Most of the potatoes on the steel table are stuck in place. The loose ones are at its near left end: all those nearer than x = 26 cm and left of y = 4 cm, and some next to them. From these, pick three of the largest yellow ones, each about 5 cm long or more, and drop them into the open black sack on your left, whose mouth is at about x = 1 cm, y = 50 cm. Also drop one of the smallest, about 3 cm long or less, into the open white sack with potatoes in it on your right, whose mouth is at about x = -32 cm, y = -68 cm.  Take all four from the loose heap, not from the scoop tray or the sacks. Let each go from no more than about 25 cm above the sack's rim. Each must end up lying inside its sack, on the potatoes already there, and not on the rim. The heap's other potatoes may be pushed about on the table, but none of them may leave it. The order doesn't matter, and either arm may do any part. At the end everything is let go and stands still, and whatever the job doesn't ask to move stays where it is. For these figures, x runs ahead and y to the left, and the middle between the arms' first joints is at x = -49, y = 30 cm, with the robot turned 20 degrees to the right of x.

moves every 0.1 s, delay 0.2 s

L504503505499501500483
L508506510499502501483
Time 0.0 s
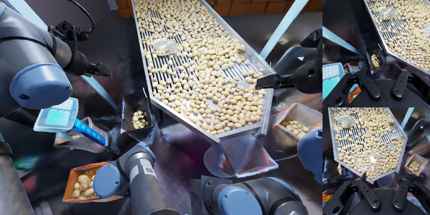C561 R593587313509588546599498485088 L437587339506588547599501486087

L518514523497504501484
L525521532496505502500
L534530543494507502500
L537533547494508503500
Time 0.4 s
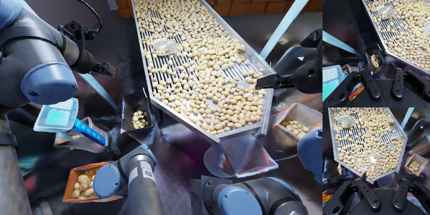C561 R593587313509588546599498485088 L443592345507590543598501482070

L540537550493510503500
L539538550493511504500
L539540549492512504500
L538541549491512504500
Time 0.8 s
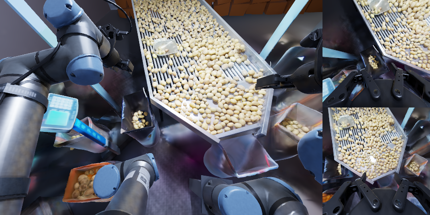C561 R593587313509588546599498485088 L457605363508593535595503470070

L538543548490513504500
L537544547490513505500
L536547545491514505500
L535548544491513505500
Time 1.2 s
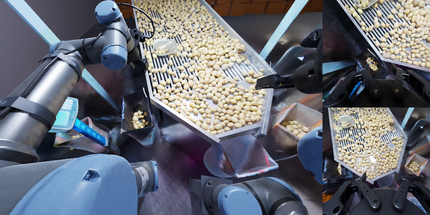C561 R593587313509588546599498485088 L471620381507597522589504455070

L534550543491513504500
L534551543491512504500
L532554541492511503500
L532555540493510503500
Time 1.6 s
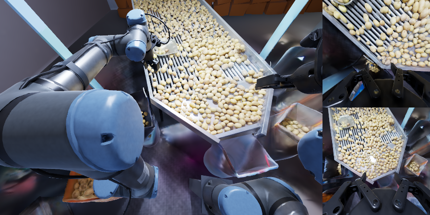C561 R593587313509588546599498485088 L484638397504599510580503440070

L527551534494508503500
L524547530495507503500
L516533520496505502500
L511523513497503501500
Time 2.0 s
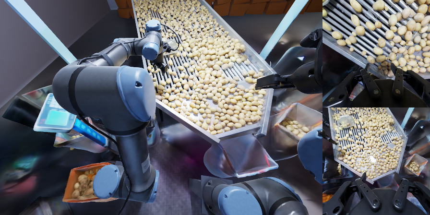C561 R593587313509588546599498485088 L494657410501600502573501432070

L505510505
L502505502
hold
hold
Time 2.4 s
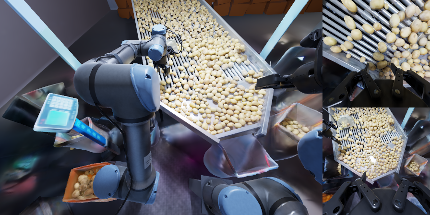C561 R593587313509588546599498485088 L497662413500600500571500430070

hold
L500506500
L501512501
L501528501
L501539501
L500542500
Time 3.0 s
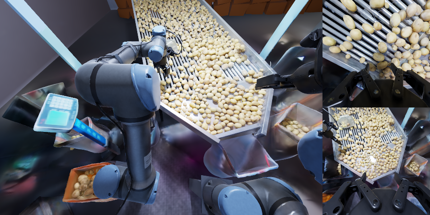C561 R593587313509588546599498485088 L497666414500600500571500430070

L500537500
L500527500
L500520500
L500515499
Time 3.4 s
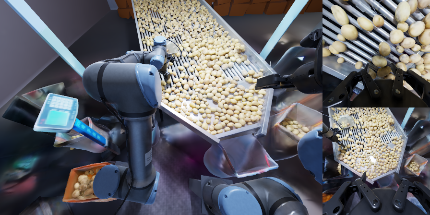C561 R593587313509588546599498485088 L497680414500600500571500430070

L500515499
L500515499
L500514500
L500513499
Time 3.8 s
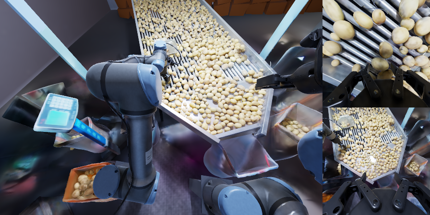C561 R593587313509588546599498485088 L497685414500600500571500430070

L500511500
L500507499
L500504500
hold
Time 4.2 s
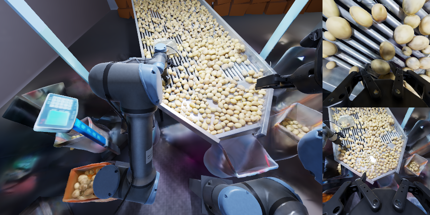C561 R593587313509588546599498485088 L497689414500600500571500430070

hold
L500500500500500500460
L500499500500500500460
L500499500500500500460
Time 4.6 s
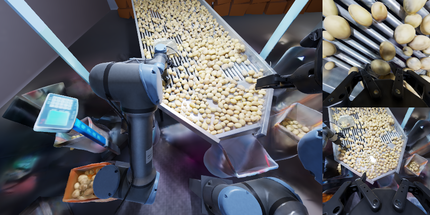C561 R593587313509588546599498485088 L497689414500600499571500430069

L500498500500500500460
L500490500500500500460
L500482500500500500460
L500464500
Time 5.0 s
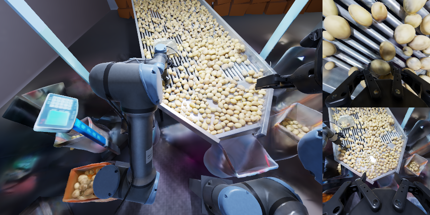C561 R593587313509588546599498485088 L497689414500600499571499430060

L500452500
L500455501
L500467501
L500484500
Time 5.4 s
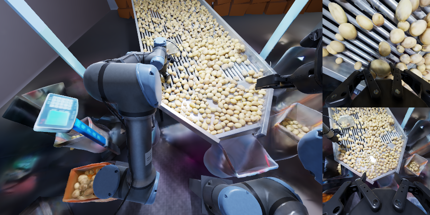C561 R593587313509588546599498485088 L497675414500600499571499430060

L500492500
L500498500
hold
hold
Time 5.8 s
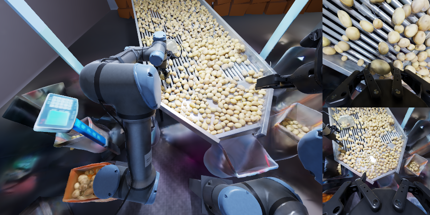C561 R593587313509588546599498485088 L497671414500600499571500430060

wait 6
L497495498
L495490495
L483481485
L474476477
L459475464
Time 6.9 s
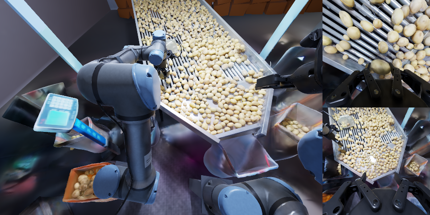C561 R593587313509588546599498485088 L495668412500600499571500430060

L451479456
L443488450
L443494450
L443505450
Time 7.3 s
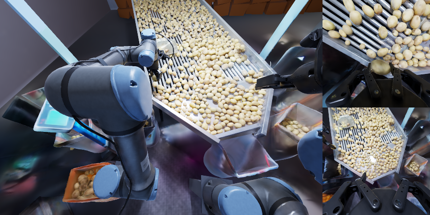C561 R593587313509588546599498485088 L478660396500600499571500430060

L443509450
L444520451
L446525452
L450535456
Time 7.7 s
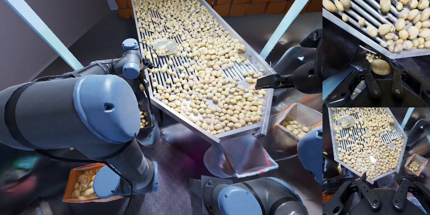C561 R593587313509588546599498485088 L457663378500600499571500430060

L452541457
L459552464
L464558468
L475557478
